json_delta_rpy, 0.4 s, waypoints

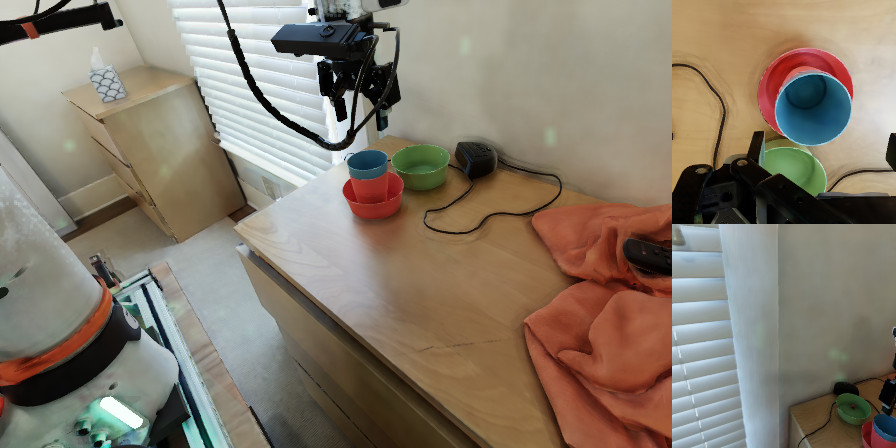R 495 78 179, 0 -1 -100, -18 98 -1, 88. Camera 138 -408 450, 38 69 -62, 79 -58 -17

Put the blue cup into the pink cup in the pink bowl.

{"done": true}
